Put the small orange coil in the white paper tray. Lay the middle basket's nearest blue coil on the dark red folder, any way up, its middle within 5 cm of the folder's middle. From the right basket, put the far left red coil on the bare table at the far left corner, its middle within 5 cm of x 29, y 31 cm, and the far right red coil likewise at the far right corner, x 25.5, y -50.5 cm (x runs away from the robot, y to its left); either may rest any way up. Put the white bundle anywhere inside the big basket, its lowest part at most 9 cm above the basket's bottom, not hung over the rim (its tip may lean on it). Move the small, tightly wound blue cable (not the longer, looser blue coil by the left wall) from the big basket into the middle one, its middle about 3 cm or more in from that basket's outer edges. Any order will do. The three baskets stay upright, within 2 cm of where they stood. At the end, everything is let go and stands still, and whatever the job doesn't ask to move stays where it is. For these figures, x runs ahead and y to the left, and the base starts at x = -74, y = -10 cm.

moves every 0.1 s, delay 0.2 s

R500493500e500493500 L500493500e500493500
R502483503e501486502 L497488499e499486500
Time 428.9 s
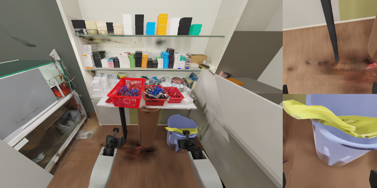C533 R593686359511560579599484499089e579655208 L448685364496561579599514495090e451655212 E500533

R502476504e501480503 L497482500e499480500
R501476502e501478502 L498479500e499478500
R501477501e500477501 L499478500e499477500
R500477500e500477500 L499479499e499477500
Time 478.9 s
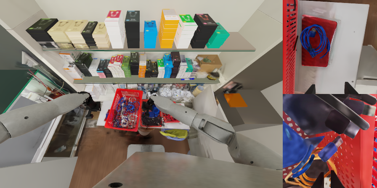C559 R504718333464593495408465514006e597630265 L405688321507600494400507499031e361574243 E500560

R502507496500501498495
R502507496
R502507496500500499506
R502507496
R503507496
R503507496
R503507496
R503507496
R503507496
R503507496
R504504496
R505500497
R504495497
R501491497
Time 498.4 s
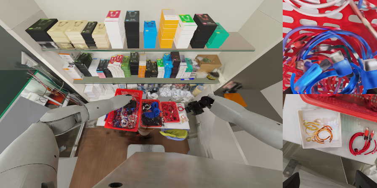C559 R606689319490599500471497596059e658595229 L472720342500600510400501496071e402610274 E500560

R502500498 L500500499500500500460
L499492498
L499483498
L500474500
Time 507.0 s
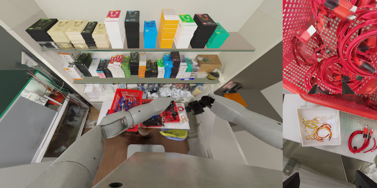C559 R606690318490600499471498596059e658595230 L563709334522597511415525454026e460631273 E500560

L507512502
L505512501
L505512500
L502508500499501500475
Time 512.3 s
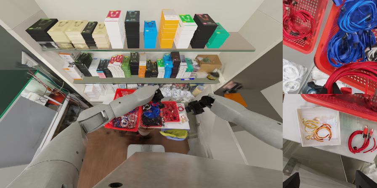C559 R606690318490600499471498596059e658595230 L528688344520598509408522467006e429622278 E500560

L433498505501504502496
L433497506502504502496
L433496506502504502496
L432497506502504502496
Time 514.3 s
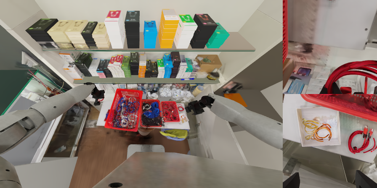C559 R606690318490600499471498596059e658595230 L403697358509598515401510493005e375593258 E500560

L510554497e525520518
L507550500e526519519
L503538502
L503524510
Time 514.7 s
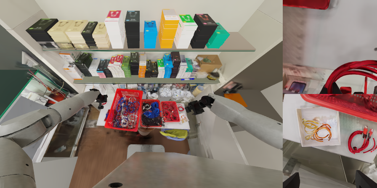C559 R606690318490600499471498596059e658595230 L406722354510599511401511495005e384601262 E500560

L505518505
L504515501
L503508500500500500524
L502502501500500500524
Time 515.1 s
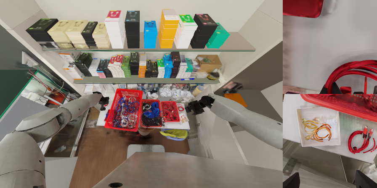C559 R606690318490600499471498596059e658595230 L406728357510598514401511494005e390606266 E500560

L502499501500500500518
hold
L502499500
L502499500
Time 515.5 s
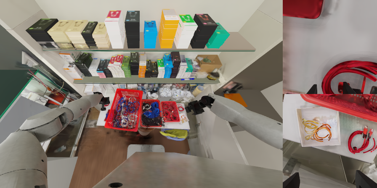C559 R606690318490600499471498596059e658595230 L407730358510598514401511494028e391606266 E500560

L502499500
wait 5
L500485500
L500471501
L498457500500500499505
L490451499500500500505
L486447498501500501517
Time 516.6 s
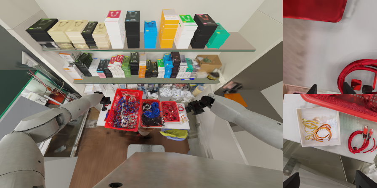C559 R606690318490600499471498596059e658595230 L411723356512599513401512495030e386603264 E500560

L487448496501500501515
L490449492500500500522e471464486
L489449492500500500515e474463487
L490464499501500501508
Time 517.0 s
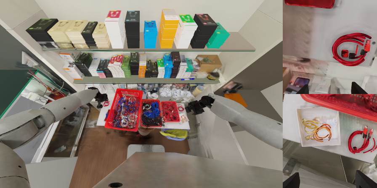C559 R606690318490600499471498596059e658595230 L407704354511599513401512494052e376593259 E500560

L492482504
L496497501
L501501498
hold
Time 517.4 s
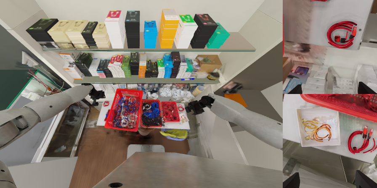C559 R606690318490600499471498596059e658595230 L403694355510598515401511494060e371586257 E500560

hold
L500498501
L500498501
hold
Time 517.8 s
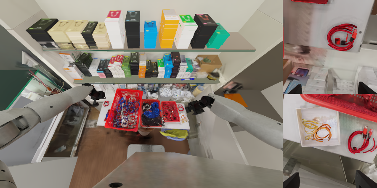C559 R606690318490600499471498596059e658595230 L404695354510598514401511494060e371586257 E500560

hold
hold
hold
hold
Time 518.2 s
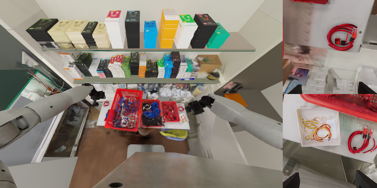C559 R606690318490600499471498596059e658595230 L404695354510598514401511494060e371586257 E500560

hold
hold
hold
hold
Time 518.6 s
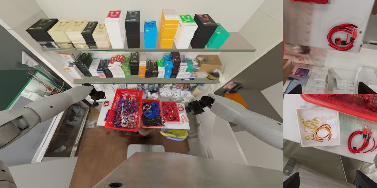C559 R606690318490600499471498596059e658595230 L404695354510598514401511494060e371586257 E500560

hold
hold
hold
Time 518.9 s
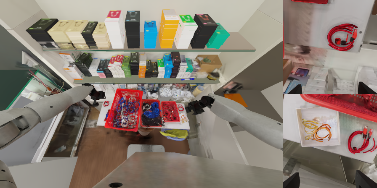C559 R606690318490600499471498596059e658595230 L404695354510598514401511494060e371586257 E500560

hold
hold
hold
hold
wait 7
done
